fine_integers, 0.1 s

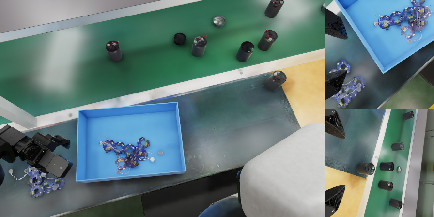R 268 -451 218, 75 30 -59, 36 -93 -2, 92. L 346 471 134, -1 -6 -100, -71 70 -3, 63. Camera 139 166 966, 33 -8 -94, -25 -97 0
26758,-45079,21834,-26123,-4746,-13157,9240,34556,47080,13385,12039,-28627,734,6332

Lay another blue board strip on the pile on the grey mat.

26758,-45078,21834,-26123,-4746,-13157,9240,35415,42543,16491,14252,-27581,886,6390
